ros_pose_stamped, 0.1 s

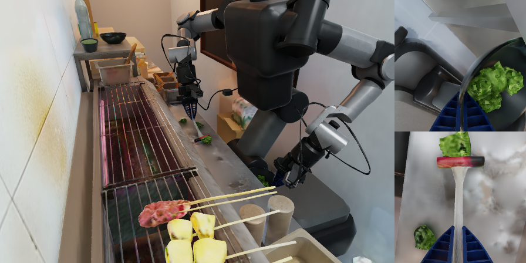R 214 -175 87, -5 25 -97, 99 16 -1, 9. L 15 236 -57, 34 -30 -89, 67 -59 45, 3. Camera 552 832 583, -30 -83 -48, -94 34 -1
right_pose: {position: {x: 0.2145, y: -0.1755, z: 0.0870}, orientation: {x: -0.643, y: -0.755, z: -0.079, w: 0.099}}
right_gripper: {position: 0.0093}
left_pose: {position: {x: 0.0150, y: 0.2357, z: -0.0573}, orientation: {x: 0.887, y: 0.398, z: 0.095, w: 0.213}}
left_gripper: {position: 0.0034}

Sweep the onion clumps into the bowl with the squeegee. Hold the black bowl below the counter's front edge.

right_pose: {position: {x: 0.1982, y: -0.1163, z: 0.0886}, orientation: {x: -0.647, y: -0.750, z: -0.086, w: 0.105}}
right_gripper: {position: 0.0000}
left_pose: {position: {x: 0.0147, y: 0.2357, z: -0.0573}, orientation: {x: 0.887, y: 0.398, z: 0.095, w: 0.214}}
left_gripper: {position: 0.0000}
